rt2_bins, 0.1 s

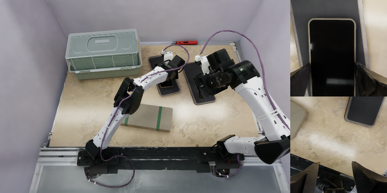R 218 -206 255, 38 17 -91, 42 -91 0, 59. L 465 -61 37, 68 7 -73, 10 -99 0, 76. Camera -177 51 966, 48 1 -88, -3 -100 -3

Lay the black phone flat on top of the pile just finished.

0 128 128 128 128 128 128 92 128 128 129 128 128 128 160
